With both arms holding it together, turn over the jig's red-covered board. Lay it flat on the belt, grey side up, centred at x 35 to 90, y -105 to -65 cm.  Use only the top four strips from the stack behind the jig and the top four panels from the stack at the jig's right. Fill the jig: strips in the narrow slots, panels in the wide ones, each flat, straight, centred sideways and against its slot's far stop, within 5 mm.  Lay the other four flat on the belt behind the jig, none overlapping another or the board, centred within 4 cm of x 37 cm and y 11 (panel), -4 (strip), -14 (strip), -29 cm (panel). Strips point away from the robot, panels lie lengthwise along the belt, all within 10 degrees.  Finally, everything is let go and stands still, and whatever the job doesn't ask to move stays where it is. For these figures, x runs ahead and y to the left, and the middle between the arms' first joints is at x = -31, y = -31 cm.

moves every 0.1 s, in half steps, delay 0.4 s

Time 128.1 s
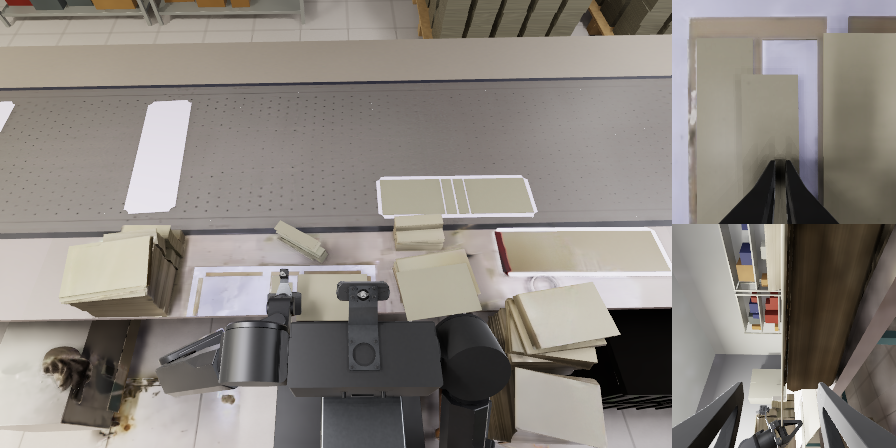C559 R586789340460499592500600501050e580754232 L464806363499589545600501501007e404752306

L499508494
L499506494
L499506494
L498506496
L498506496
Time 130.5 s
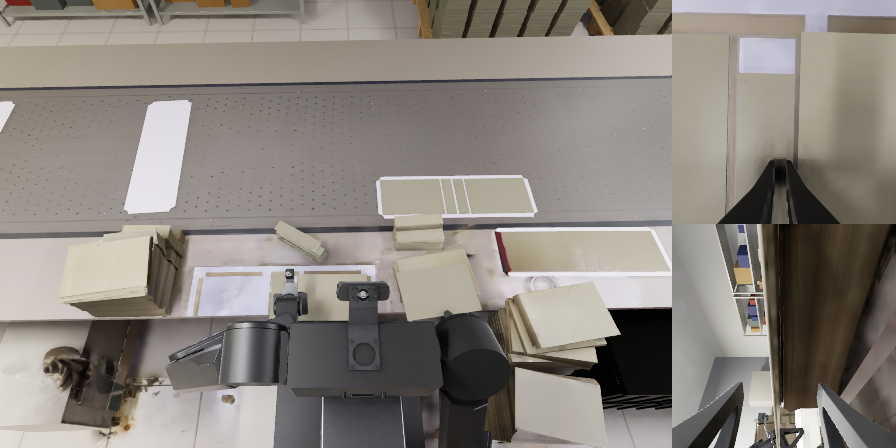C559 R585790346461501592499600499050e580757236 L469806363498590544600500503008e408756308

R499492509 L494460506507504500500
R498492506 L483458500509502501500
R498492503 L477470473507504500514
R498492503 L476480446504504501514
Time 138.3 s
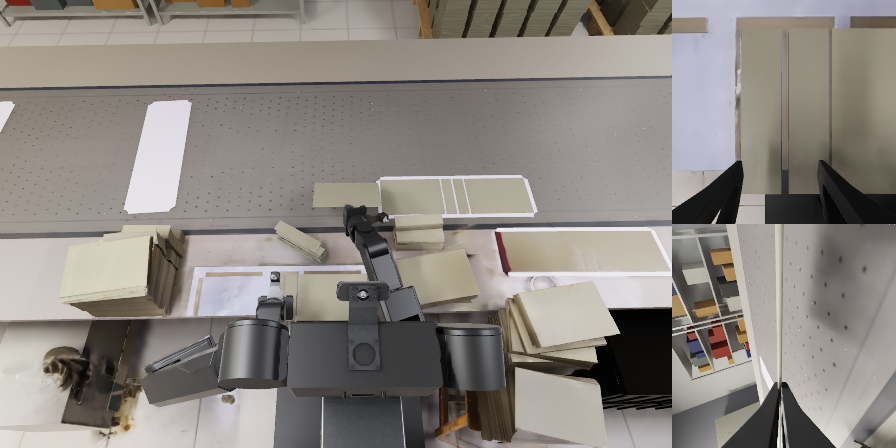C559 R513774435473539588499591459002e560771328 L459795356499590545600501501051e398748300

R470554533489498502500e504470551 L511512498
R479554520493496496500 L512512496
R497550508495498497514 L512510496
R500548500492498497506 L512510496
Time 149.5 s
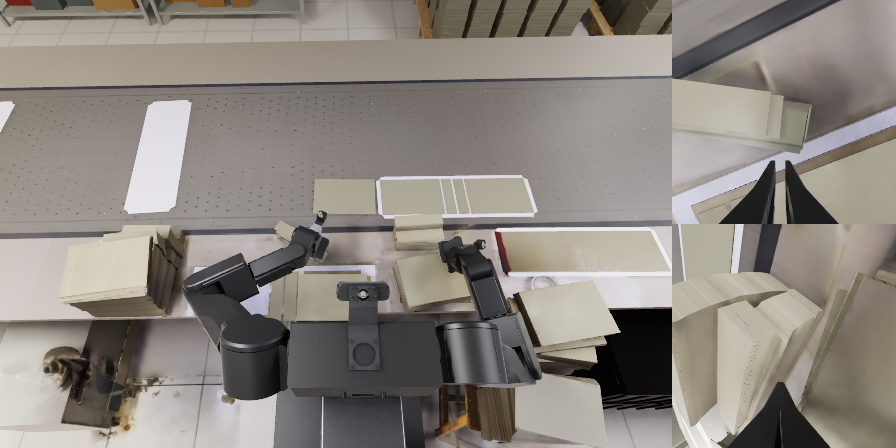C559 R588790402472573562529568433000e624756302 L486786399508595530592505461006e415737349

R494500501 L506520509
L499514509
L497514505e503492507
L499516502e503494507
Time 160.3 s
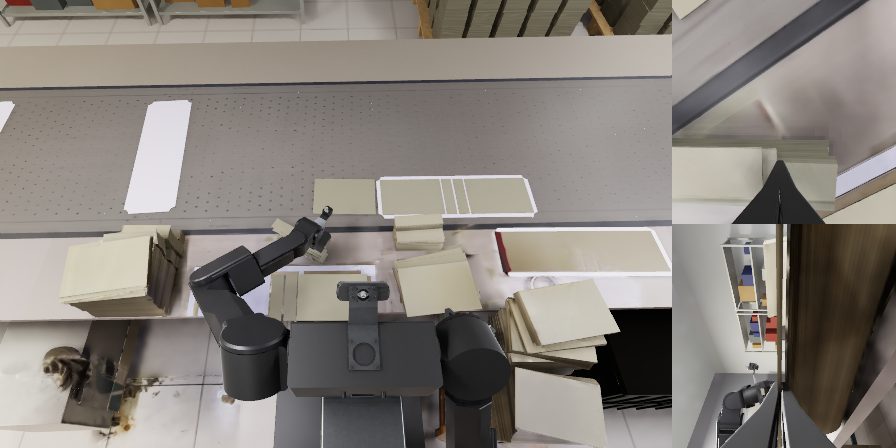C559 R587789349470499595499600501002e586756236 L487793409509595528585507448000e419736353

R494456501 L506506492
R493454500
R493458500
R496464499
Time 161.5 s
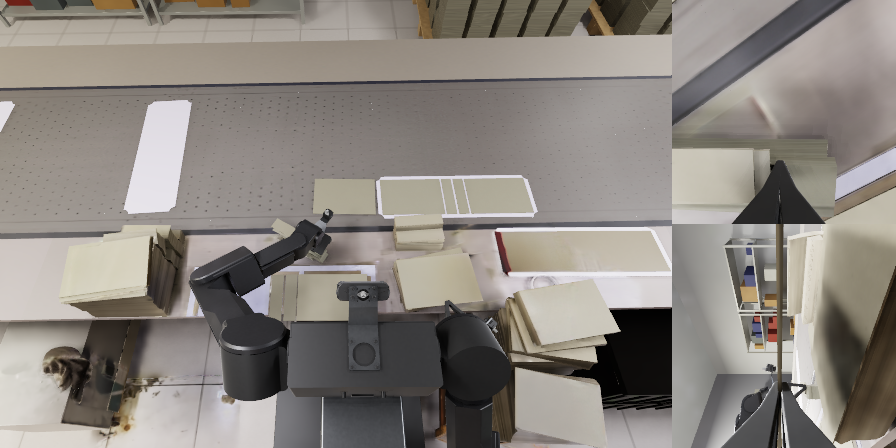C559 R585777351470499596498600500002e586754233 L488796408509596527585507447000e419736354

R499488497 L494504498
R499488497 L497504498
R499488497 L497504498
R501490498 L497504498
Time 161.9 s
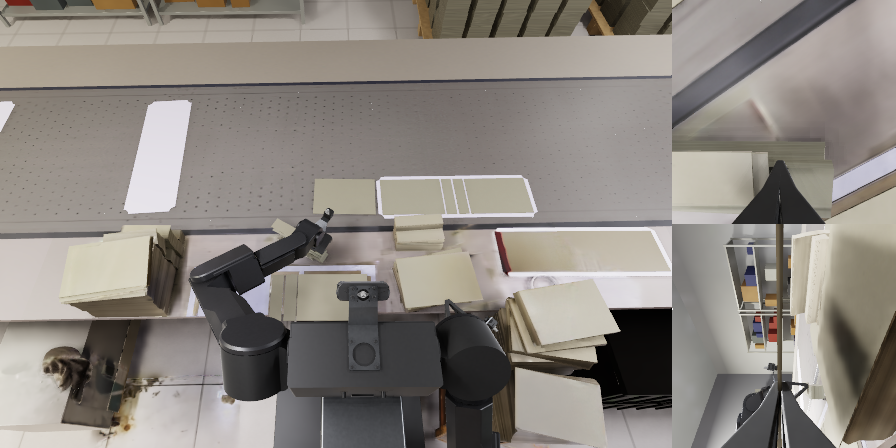C559 R584775352470499596498600500002e586753233 L488795409510596527585507447000e420735355

R501494498 L497504498
L496502499
L496500499
L496500499
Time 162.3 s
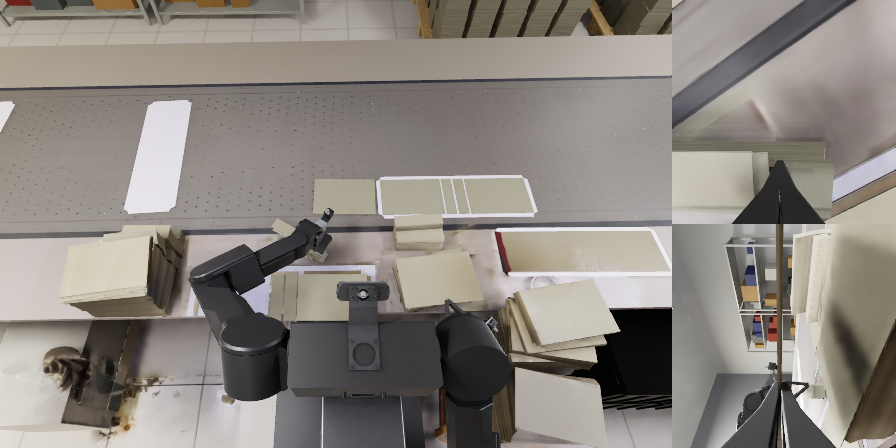C559 R584774351470499595499600501002e586753233 L488795408510596527584507447000e420735355

hold
hold
hold
hold
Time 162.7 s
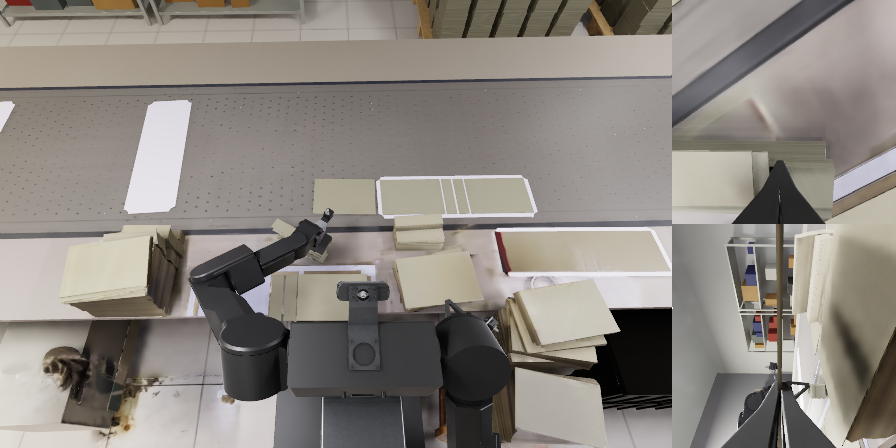C559 R584774351470499595499600501002e586753232 L488796408509596527584507447000e420735355

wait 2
L501500498497500498514
L501500498496500495506
L499498502498500496515
L498498503499498497510
L499498504501498498522
L501498503498498499516
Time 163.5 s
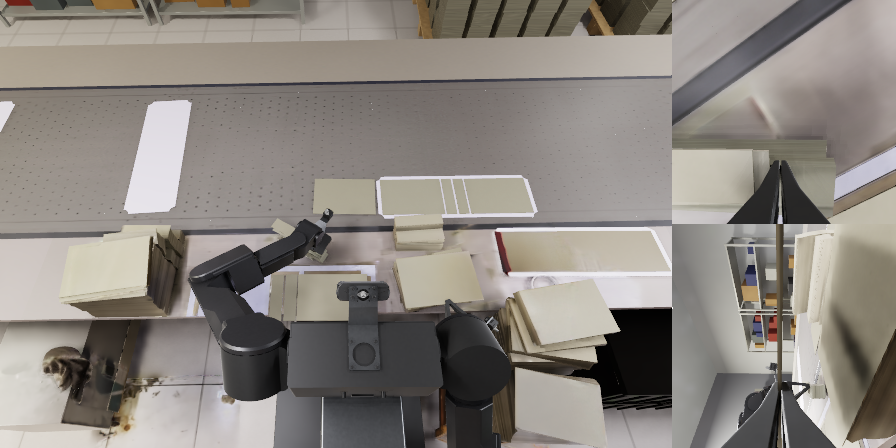C559 R584774351470499595499600501002e586753232 L488796408510596526585506447005e419734355

L501498503498500499509
L502498504
hold
hold
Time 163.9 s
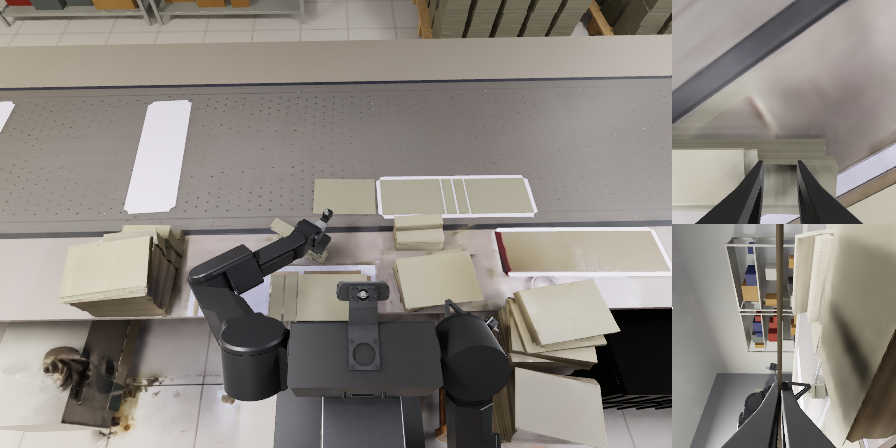C559 R584774351470499595499600501002e586753232 L488796408511596526584505447026e419734354

hold
L502500501500500500515
L502500501500500500515
L501500498500500500509
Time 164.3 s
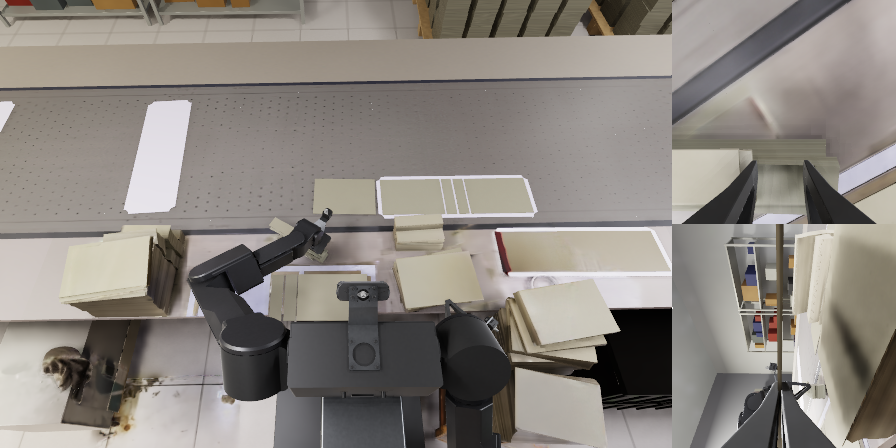C559 R584774351470499595499600501002e586753232 L488795408511596526585505447030e419734354

hold
hold
hold
L503500499500500500512
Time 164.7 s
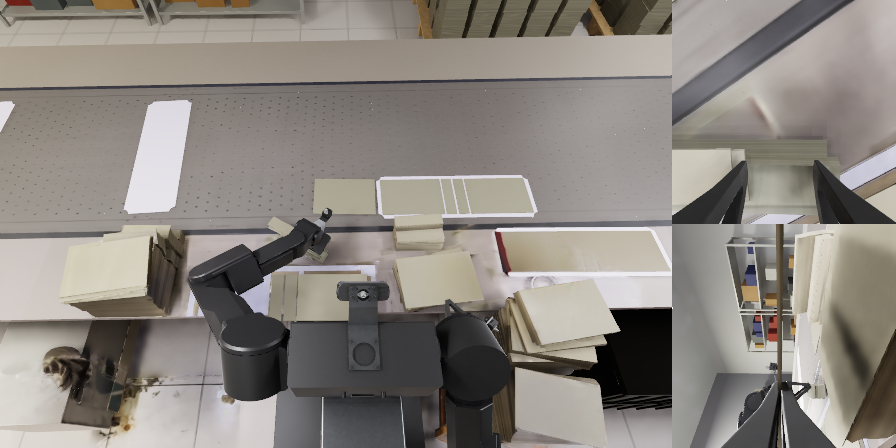C559 R584774351470499595499600501002e586753232 L487795408511596526585505447044e419734354

L503500499500500500512
L500500500500500500507
hold
hold
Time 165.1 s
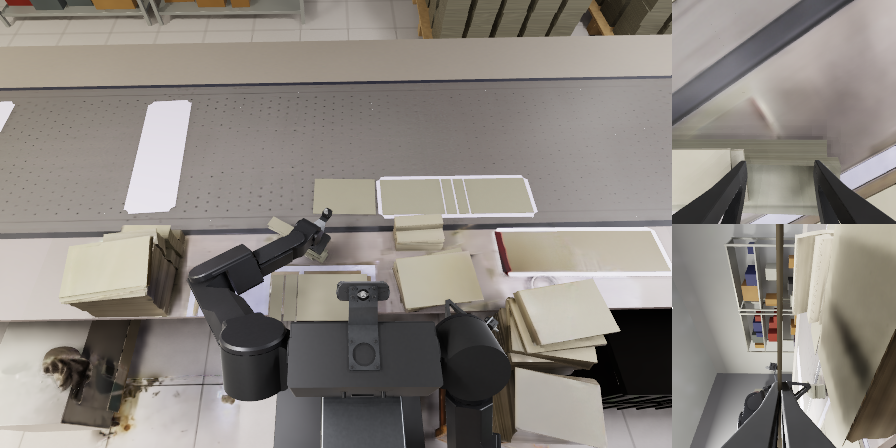C559 R584774351470499595499600501002e586753232 L487795408511596526585505447047e419734354

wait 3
L500492500
L500484500
L487474508502510497494
L478464519504520493494
L443464539507524493500
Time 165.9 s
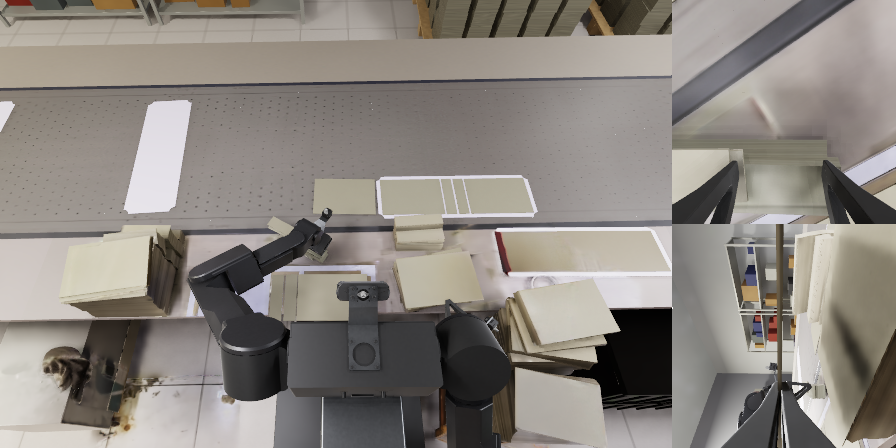C559 R584774351470499595499600501002e586753232 L487795408511596526585505447056e419734354

L423470547510528492500
L412480549508526496500
L411484546505526496500
L419484549506528494506
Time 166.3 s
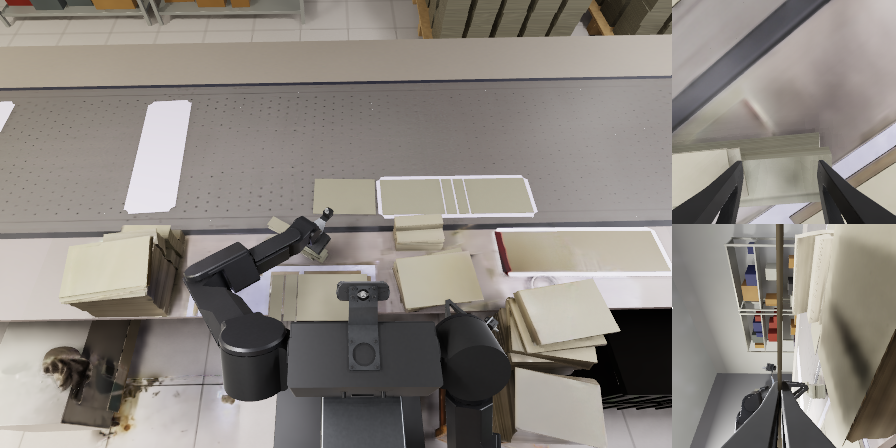C559 R584774351470499595499600501002e586753232 L487792408518596523578501437050e416731354

L419486549506528494506
L423494540502528497505
L431502531501528498500
L441506528502528501500
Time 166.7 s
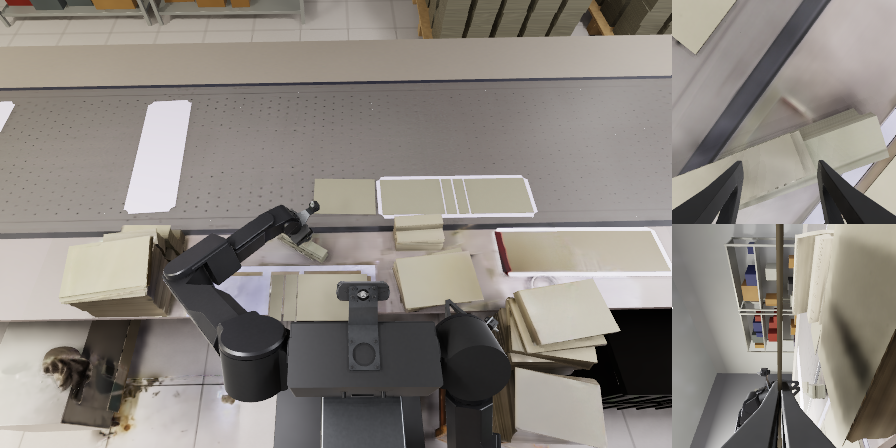C559 R584774351470499595499600501002e586753232 L476788415531592522558500419051e408722353

L452506525502530501500
L467504528501534498500
L477502528499534497500
L474502528499532497500
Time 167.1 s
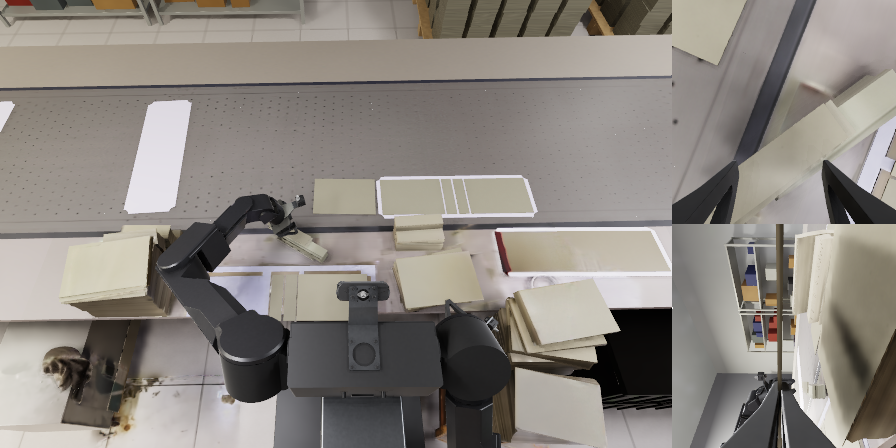C559 R584774351470499595499600501002e586753232 L466785421542590515536499407056e407715356

L471500526499532497500
L481498518500516500500
L487496515499514502500
L490500508499524497500
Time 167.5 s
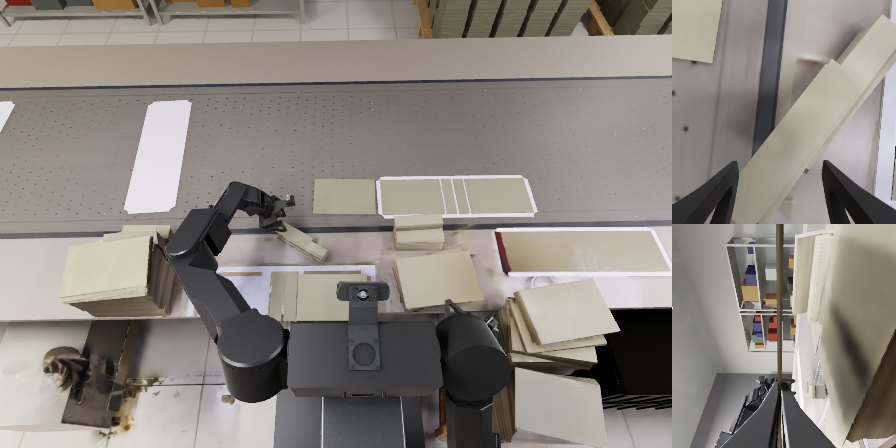C559 R584774351470499595499600501002e586753232 L460786424548588504509499400056e413710363

L481502514499522504500
L491498513502514504500
L489500509501512503500
L482504505499516502500
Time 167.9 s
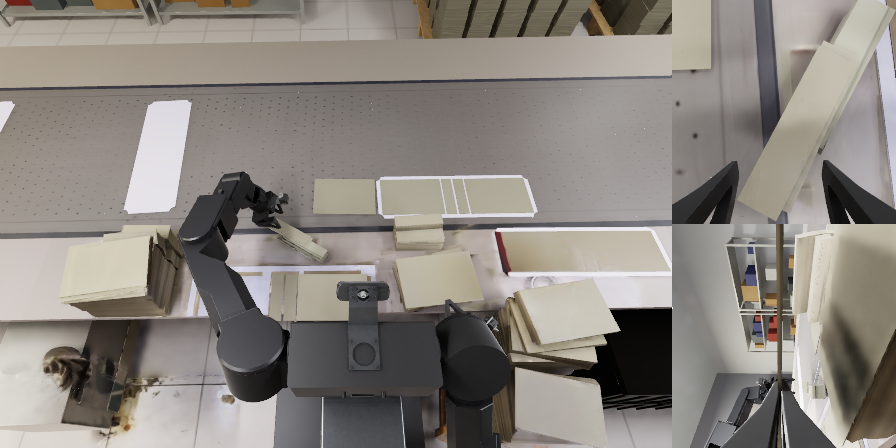C559 R584774351470499595499600501002e586753232 L457786426551586497494500400056e420705369

L481502511501520506500
L491498513502516504500
L493498510502508504500
L491500506502506504500
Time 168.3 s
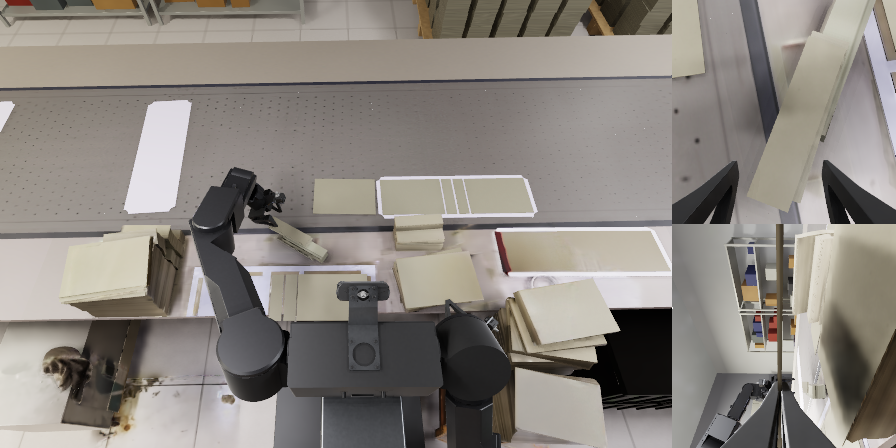C559 R584774351470499595499600501002e586753232 L454786427552585489481499402056e429702374

L492498504
L496500502
L502498504
L505498503
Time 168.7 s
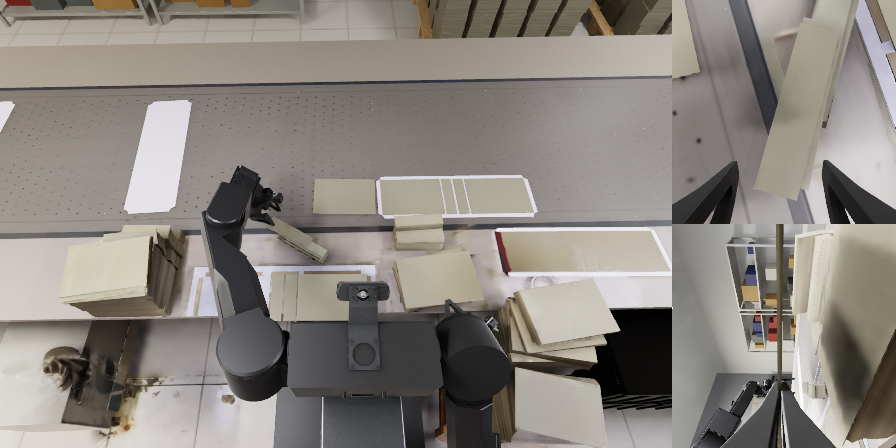C559 R584774351470499595499600501002e586753232 L452786429551585486472501404056e435701377

L503498502
L503498502
hold
hold
hold
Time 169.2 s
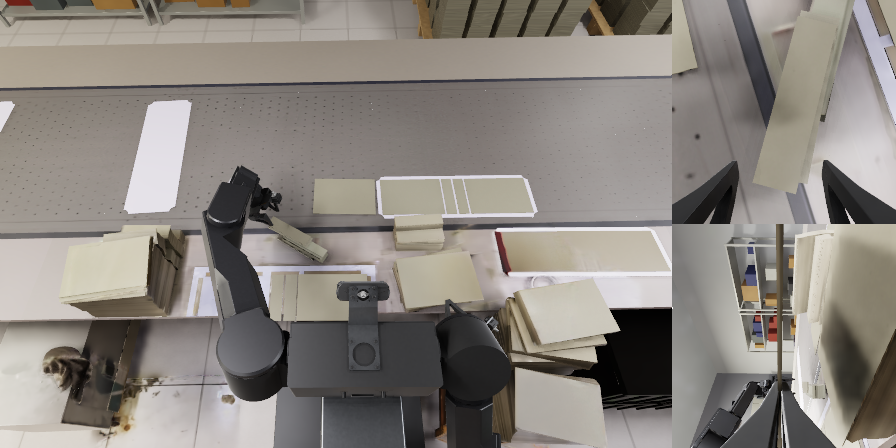C559 R584774351470499595499600501002e586753232 L452786429550585485472500404056e436701377

hold
L493506503501506506500
L487510506504510512500
L479520513507516519505
L471524514510524524505
L467530514511522527506
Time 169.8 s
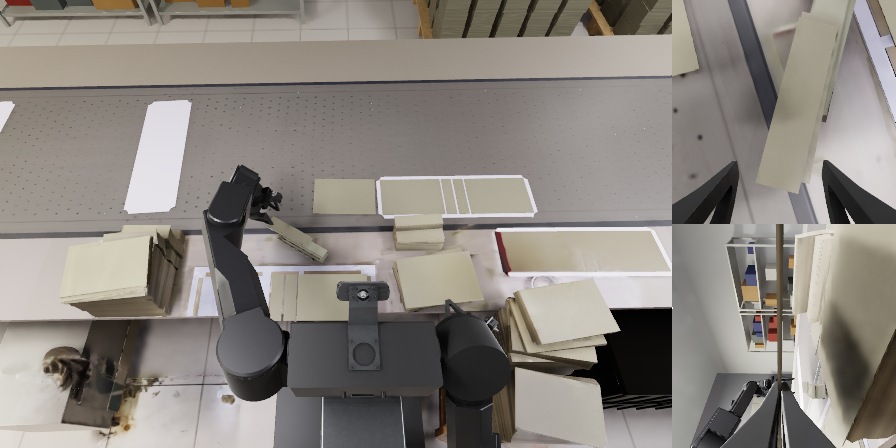C559 R584774351470499595499600501002e586753232 L451786429549586485470501405056e437701377

L470530509507520522500
L479522503504512512500
L491528496501504506500e508522498
L494532491501502503500
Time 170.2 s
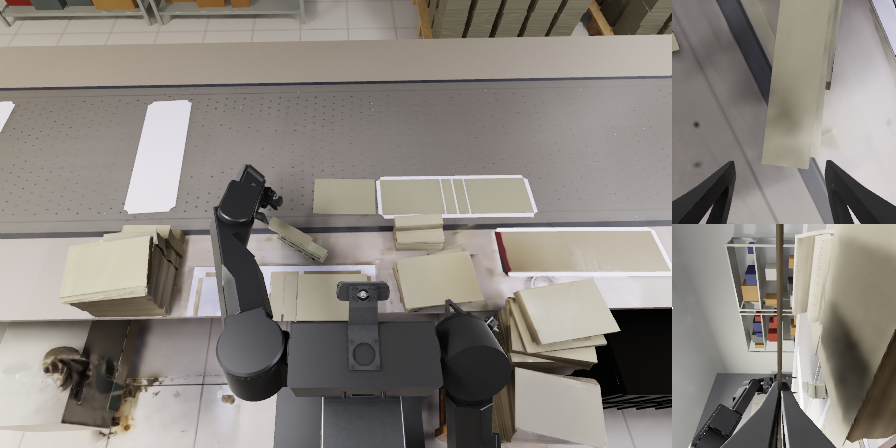C559 R584774351470499595499600501002e586753232 L447789432534593485457502410061e442702379

L504534491
L508528491499500497500
L508522496
L507520493e510516499
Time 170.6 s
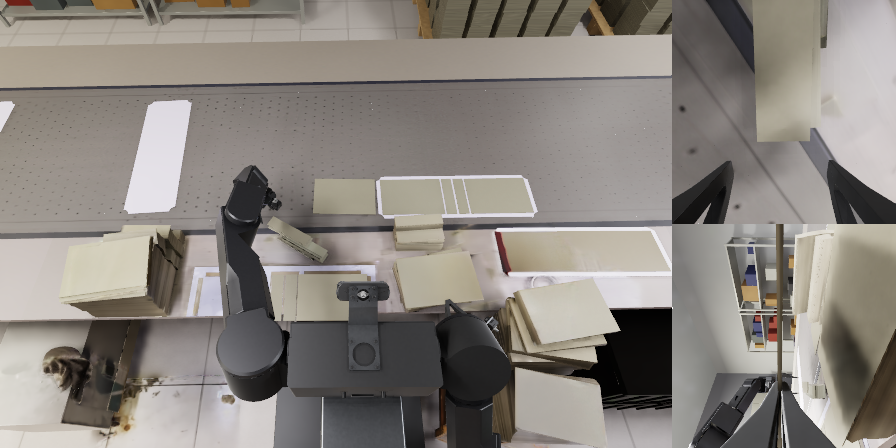C559 R584774351470499595499600501002e586753232 L443792434522596486448500415063e445704379

L507522490
L506518487
L506514487
L506510487
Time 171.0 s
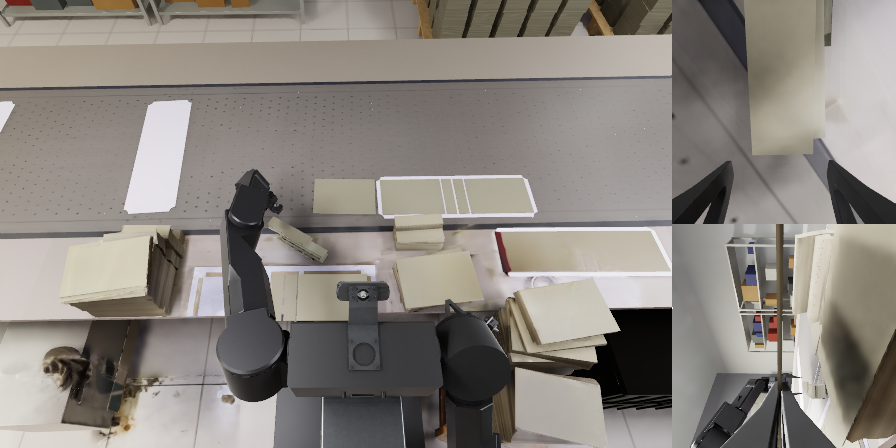C559 R584774351470499595499600501002e586753232 L444796434523597487447501415063e447706379

L505508489
L497506493
L494506494498496496500
L493504496
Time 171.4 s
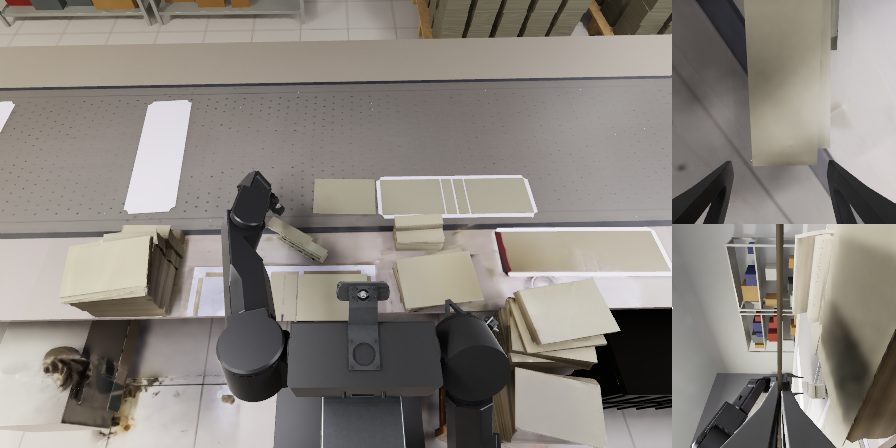C559 R584774351470499595499600501002e586753232 L445797433521597487447500415063e448707379

L492506494
L496508492
L497506493
L496504495
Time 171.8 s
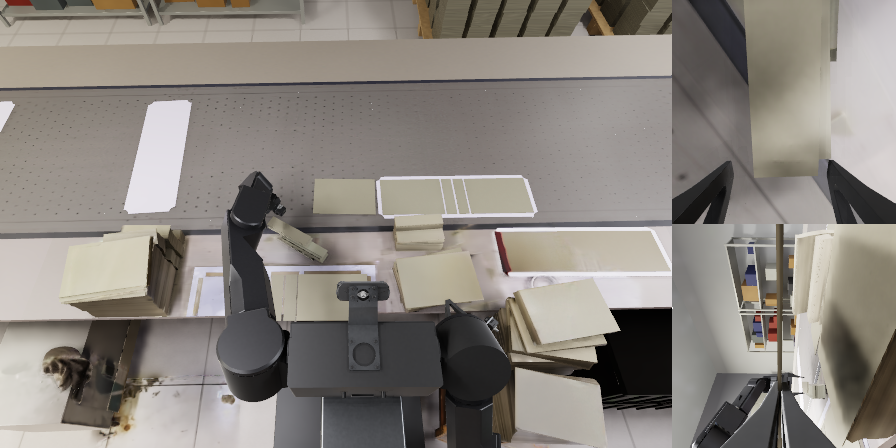C559 R584774351470499595499600501002e586753232 L446797433522596486447500415063e448707379

L494502498
L497498501
L494498501
hold
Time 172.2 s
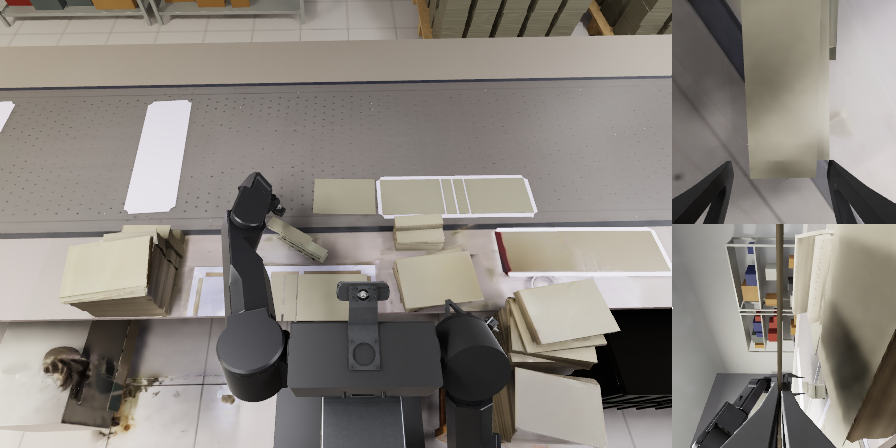C559 R584774351470499595499600501002e586753232 L446798432523596486447500415063e448707379

hold
hold
hold
hold
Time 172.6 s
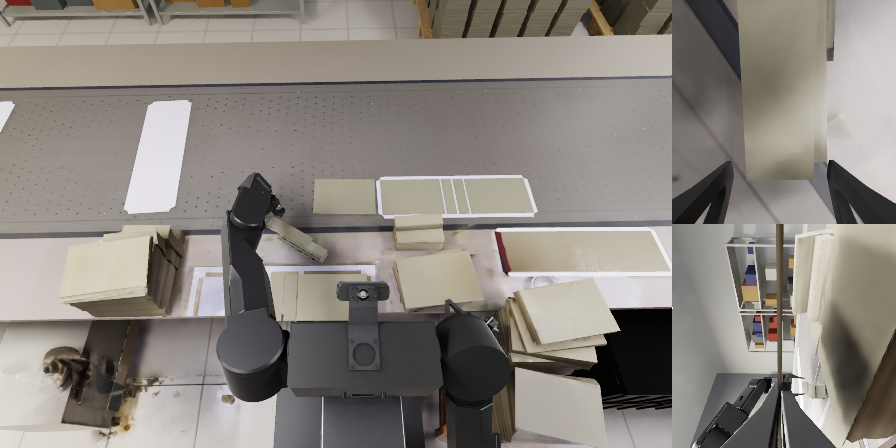C559 R584774351470499595499600501002e586753232 L445798432523596486447500415063e447708379

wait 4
L502500501500500500487
L502500501500500500487
L502500501500500500492
hold
hold
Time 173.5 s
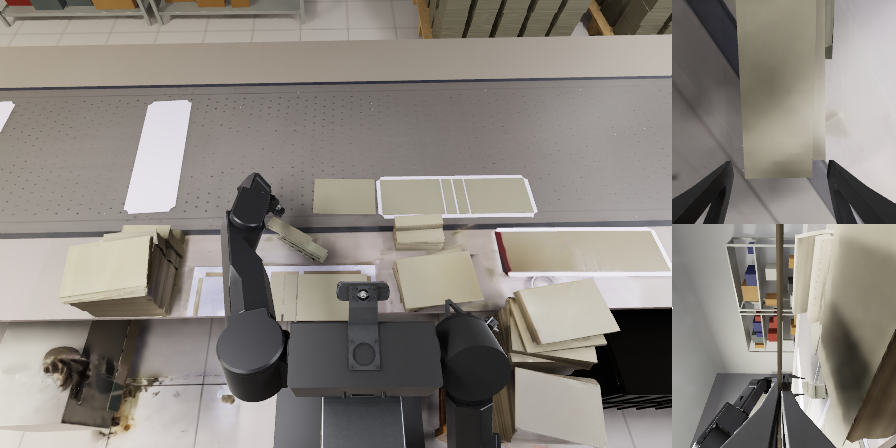C559 R584774351470499595499600501002e586753232 L445798432523596486447500415060e447708379

hold
L501502498500500500494
L503502499500500500494
L503500499
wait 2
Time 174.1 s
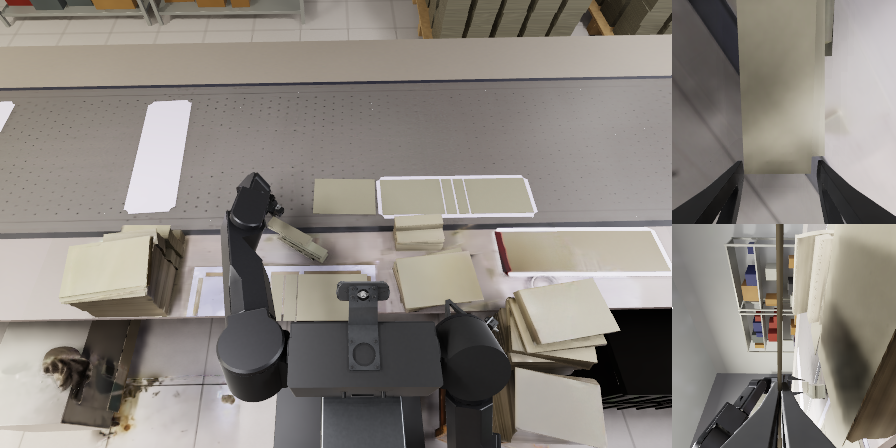C559 R584774351470499595499600501002e586753232 L445798432523596486448500415048e447708379

hold
L503500499500500500495
L503500499500500500495
hold
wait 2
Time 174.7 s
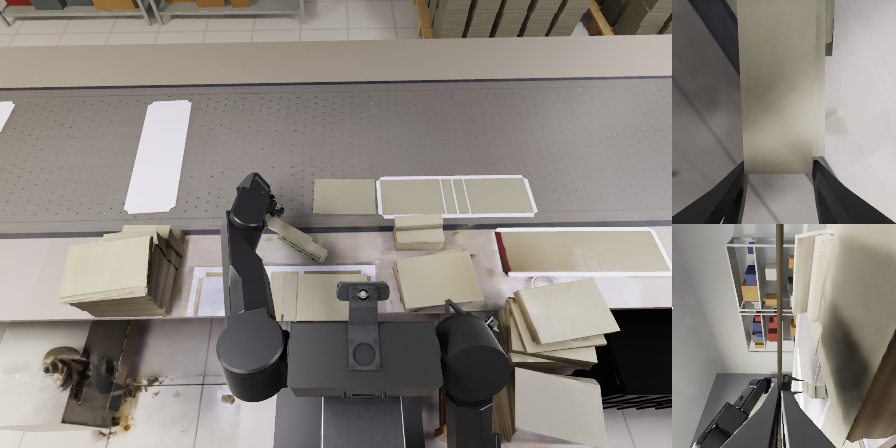C559 R584774351470499595499600501002e586753232 L445798432523596486448500415042e447708379

hold
L500500500500500500495
L499500502500500500495
hold
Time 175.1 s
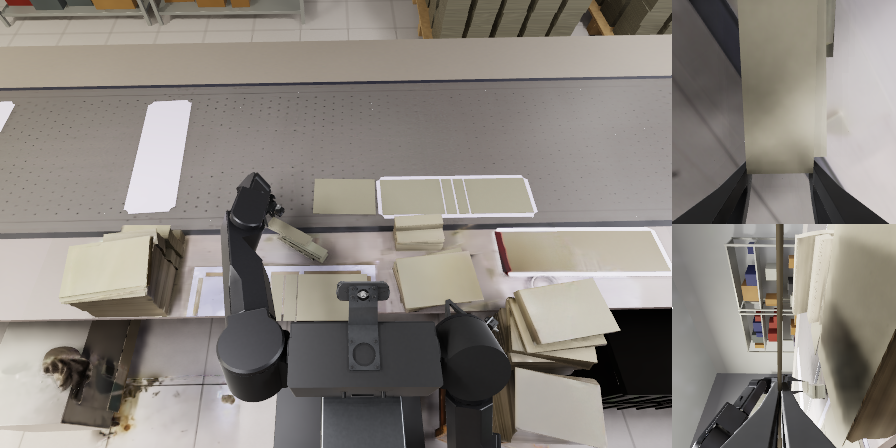C559 R584774351470499595499600501002e586753232 L445798432523596486448500415038e447708379

L497500501501500503506
hold
L501500498500500500490
hold
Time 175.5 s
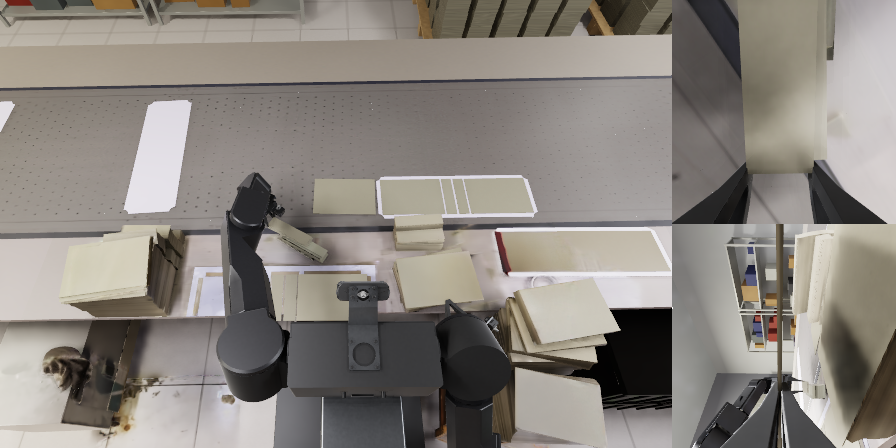C559 R584774351470499595499600501002e586753232 L445798432524596486448500415037e447708379

hold
hold
hold
hold
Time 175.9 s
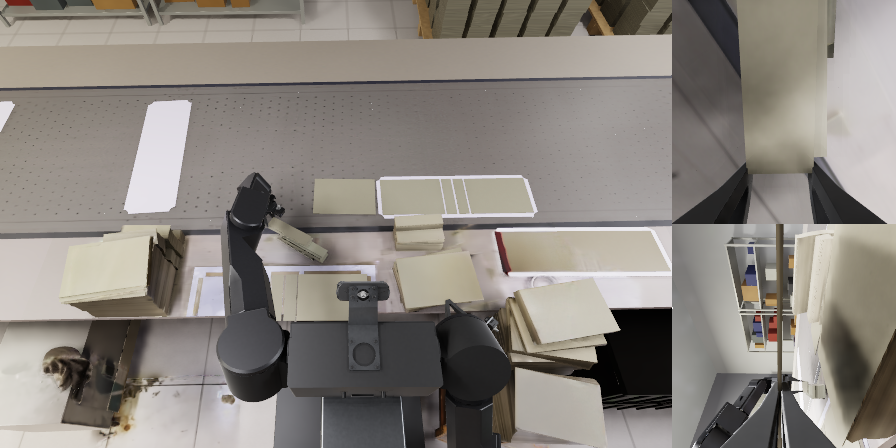C559 R584774351470499595499600501002e586753232 L445798432523596486448500415037e447708379

hold
L496492499
L494486501
L496464502
L497444505
L500442507
L502456508
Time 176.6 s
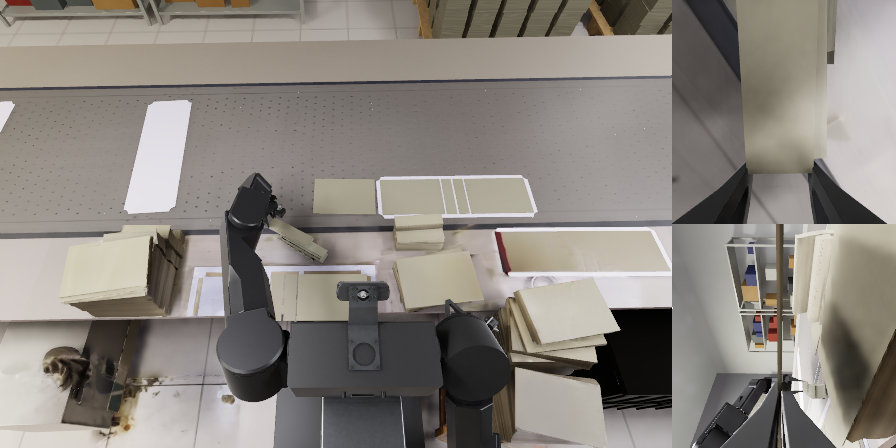C559 R584774351470499595499600501002e586753232 L446798432523596486448500415037e446706379

L504482501
L506496499
hold
L494498501
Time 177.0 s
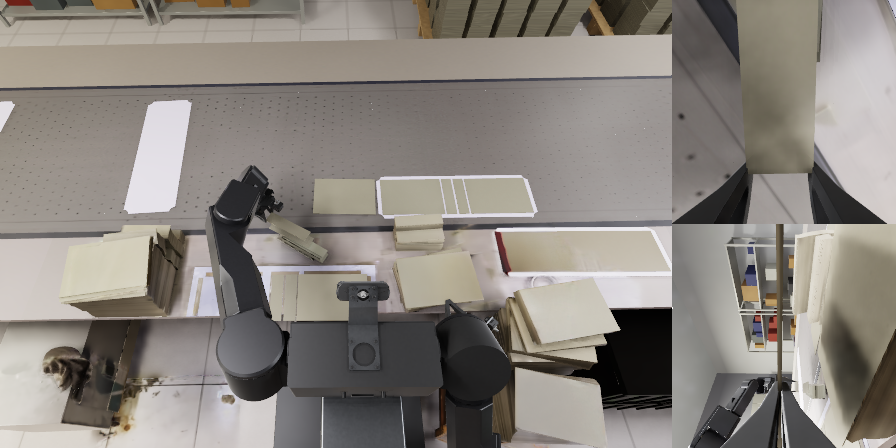C559 R584774351470499595499600501002e586753232 L445790432523596487449500414037e440700378

L494498501
L494498501
L496498502
hold
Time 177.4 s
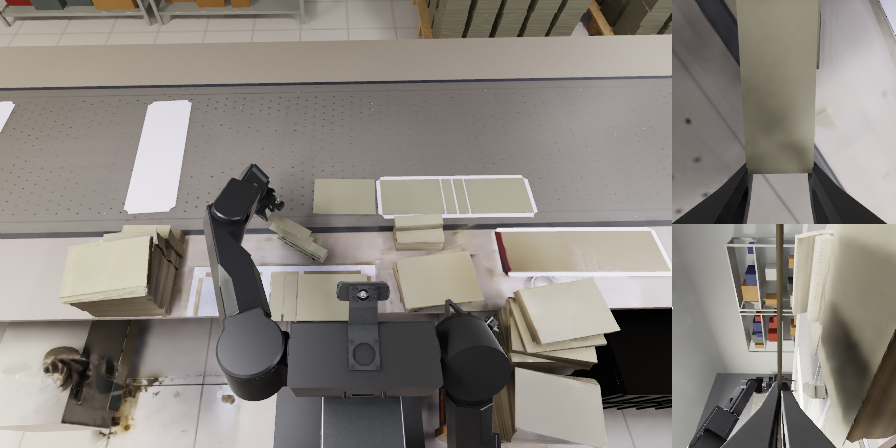C559 R584774351470499595499600501002e586753232 L446789432523596486448500415037e439699378

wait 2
L503498502500494500490
L505498503500488500490
L513496506500478500490
L517496507499468502490
L523498508500464500490
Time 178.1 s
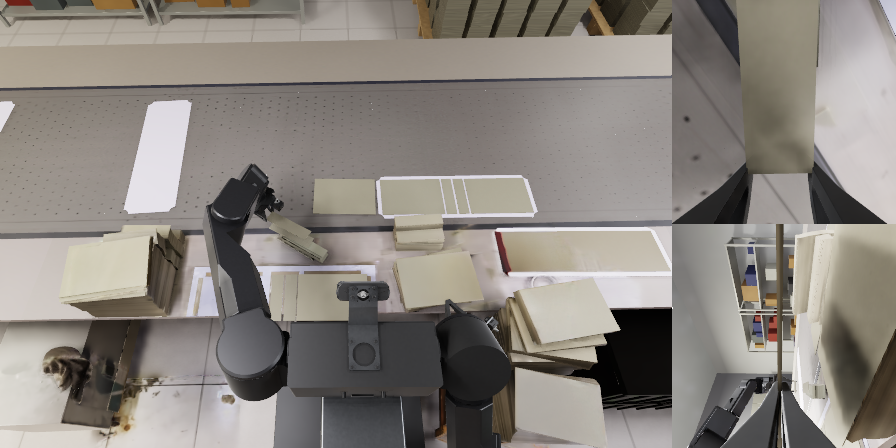C559 R584774351470499595499600501002e586753232 L445789432523596486449500414037e438698378

L528500509498464499490
L531504504497464498490
L532508502498462499490
L539506502499464497490
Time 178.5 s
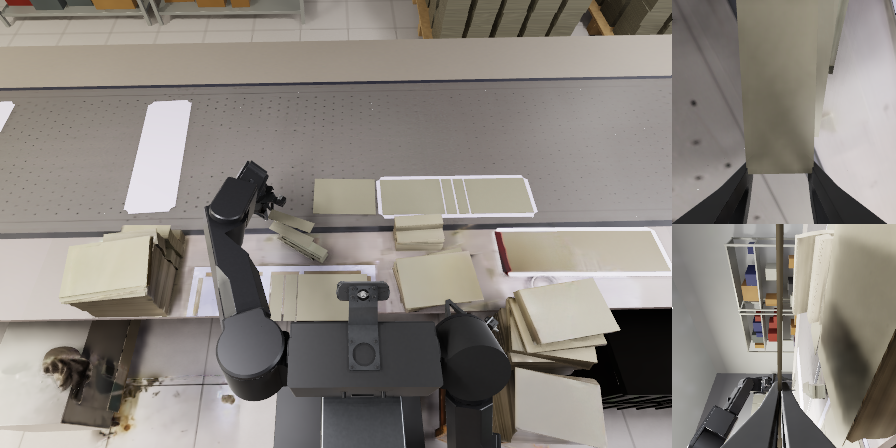C559 R584774351470499595499600501002e586753232 L446787433523597491466499406037e437698378

L532504502498462496490
L514504500498460496490
L513506499498460496490
L512510496497462498490
